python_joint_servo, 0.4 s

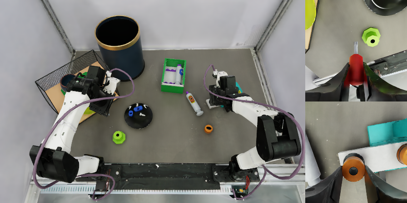R joints 9 86 45 -9 1 1, 354 -254 59, 63 8 -77, 12 -99 0, 38. L joints -11 74 73 -74 3 13, 222 265 188, 25 -10 -96, -42 -91 -1, 22. Camera -157 31 965, 48 3 -87, 1 -100 -3
right.servo_j([0.150, 1.506, 0.788, -0.151, 0.022, 0.020])
right.gripper.move(0.038)
left.servo_j([-0.200, 1.289, 1.269, -1.284, 0.054, 0.229])
left.gripper.move(0.022)

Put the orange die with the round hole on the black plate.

right.servo_j([0.151, 1.505, 0.786, -0.132, 0.027, 0.020])
right.gripper.move(0.000)
left.gripper.move(0.000)
